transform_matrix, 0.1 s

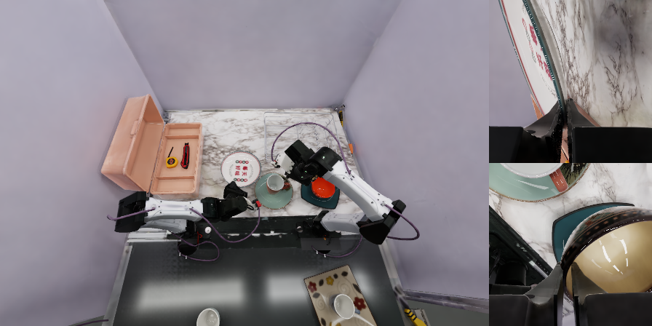R 167 -198 200, 24 10 -96, 88 -45 18, 7. L 182 88 129, 80 -37 -47, -46 12 -88, 5. Camera -167 41 950, 49 0 -87, -1 -100 0
right matrix: 0.413 0.877 0.245 0.167 0.890 -0.446 0.096 -0.198 0.193 0.178 -0.965 0.200; gripper: 0.007
left matrix: -0.381 -0.458 0.803 0.182 -0.922 0.119 -0.370 0.088 0.074 -0.881 -0.468 0.129; gripper: 0.005

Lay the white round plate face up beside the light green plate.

right matrix: 0.412 0.878 0.245 0.167 0.891 -0.444 0.094 -0.198 0.191 0.180 -0.965 0.200; gripper: 0.000
left matrix: -0.251 -0.441 0.862 0.162 -0.968 0.133 -0.214 0.114 -0.020 -0.888 -0.460 0.125; gripper: 0.000
